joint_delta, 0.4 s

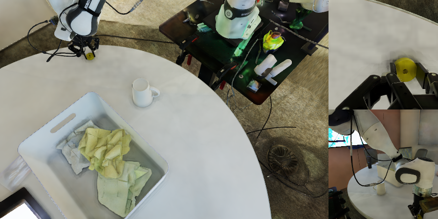R joints -18 50 -16 -96 21 143 -116, 559 -359 14, -1 0 -100, -94 34 0, 35. Camera 745 374 773, -30 -34 -89, -75 67 0

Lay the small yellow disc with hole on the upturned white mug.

R515401507423454487382465
